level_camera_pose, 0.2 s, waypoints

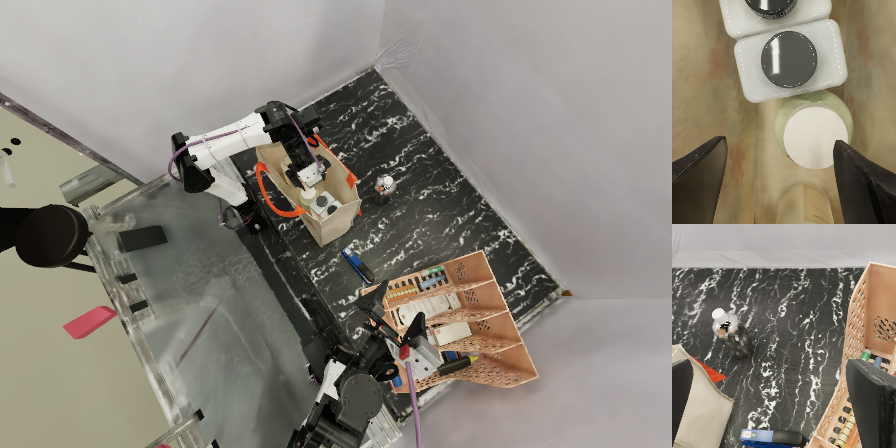R 134 586 -2, 64 10 76, 73 23 -64, 91. L -65 834 346, 41 72 -56, -84 5 -54, 61. Camera 1044, 0 97 25, 100 0 0
R533646249564510576573523436091 L484708337541572444416505446061

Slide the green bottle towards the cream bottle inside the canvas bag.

R533646249564510576573524436091 L481711335536573441414500448061
